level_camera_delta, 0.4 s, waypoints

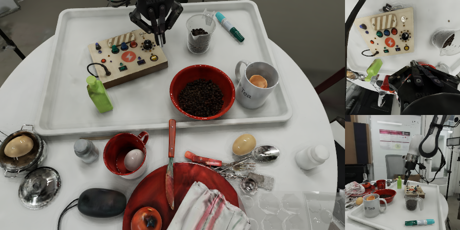R -32 430 422, 9 96 -25, 97 -2 26, 0. Camera 546, 0 89 45, 100 0 0

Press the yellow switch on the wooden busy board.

R478516521491484499501
